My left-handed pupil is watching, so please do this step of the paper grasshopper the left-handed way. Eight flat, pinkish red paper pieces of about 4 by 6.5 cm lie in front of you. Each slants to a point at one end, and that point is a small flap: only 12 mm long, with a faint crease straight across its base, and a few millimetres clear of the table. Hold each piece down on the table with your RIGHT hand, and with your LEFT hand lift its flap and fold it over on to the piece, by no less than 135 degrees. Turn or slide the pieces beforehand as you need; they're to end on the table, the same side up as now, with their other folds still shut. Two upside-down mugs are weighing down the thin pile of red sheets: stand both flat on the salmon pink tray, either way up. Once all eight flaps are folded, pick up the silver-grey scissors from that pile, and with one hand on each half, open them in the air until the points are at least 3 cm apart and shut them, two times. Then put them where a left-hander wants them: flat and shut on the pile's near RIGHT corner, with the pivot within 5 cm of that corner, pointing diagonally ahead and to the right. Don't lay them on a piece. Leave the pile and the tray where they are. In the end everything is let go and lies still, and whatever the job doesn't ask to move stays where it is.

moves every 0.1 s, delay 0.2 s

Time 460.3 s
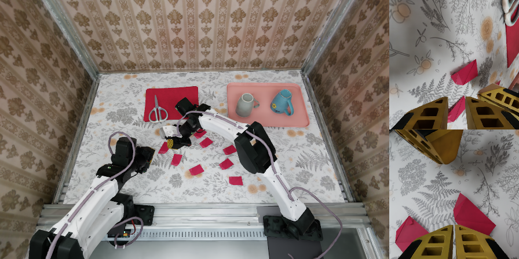C560 R466705345432566468460503592000 L451702336531576558538435565014

R488496520503513501500 L503510505502509497500
R492499514503509501500 L510507507504509497500
R494502509502506500500 L510508508504507496500
R494501507503504500500 L509510506503506497500
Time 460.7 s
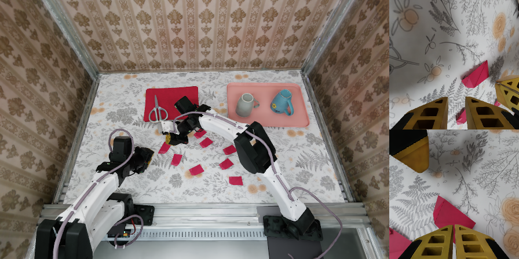C560 R463706350429566477472503596000 L449706336534578552543438566014

R494499507503503501500 L508509503502505497500
R495501506503503501500 L509509502502505497500
R495504505502503500500 L509509503502505497500
R496506504502503500500 L509511503501505497500
